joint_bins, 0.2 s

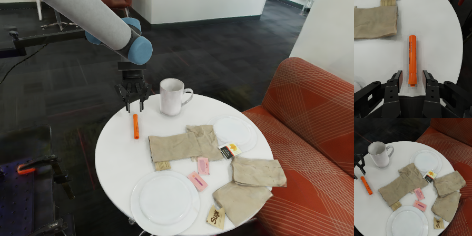R joints -158 -54 99 -113 -116 132, 492 226 54, -14 -53 -83, -97 26 0, 35. Camera 329 -390 577, 36 65 -67, 90 -42 8

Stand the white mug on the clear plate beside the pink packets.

128 125 127 132 128 128 105
